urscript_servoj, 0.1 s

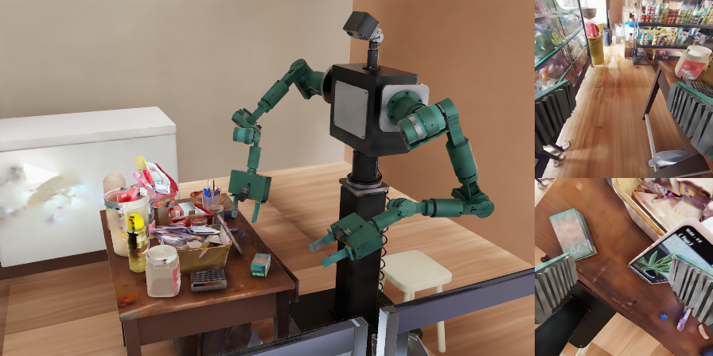R joints -39 90 36 -69 32 86 25, 439 -18 172, 24 18 -95, 64 -77 2, 80. L joints 116 98 -91 -121 26 27 -23, 362 466 248, 94 -1 -35, -1 -100 2, 80. Camera 937 1617 948, -32 -88 -34, -94 34 0
servoj([-0.6776, 1.5726, 0.6357, -1.1986, 0.5577, 1.4944, 0.4360]) # right
rq_move(0) # right
servoj([2.0293, 1.7049, -1.5909, -2.1171, 0.4524, 0.4653, -0.4009]) # left
rq_move(0) # left

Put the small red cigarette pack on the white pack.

servoj([-0.6499, 1.4950, 0.6691, -1.3070, 0.5887, 1.6062, 0.5328]) # right
